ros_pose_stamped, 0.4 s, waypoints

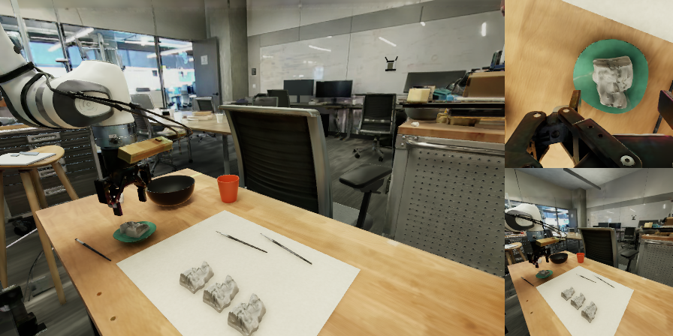R 461 164 95, 3 0 -100, -94 -35 -3, 73. Camera 240 -468 387, 70 64 -31, 67 -74 -2
pose: {position: {x: 0.4610, y: 0.1643, z: 0.0952}, orientation: {x: -0.820, y: 0.572, z: -0.010, w: 0.008}}
gripper: {position: 0.0725}

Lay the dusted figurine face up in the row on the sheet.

pose: {position: {x: 0.4637, y: 0.1600, z: 0.0341}, orientation: {x: -0.826, y: 0.564, z: 0.002, w: 0.000}}
gripper: {position: 0.0716}
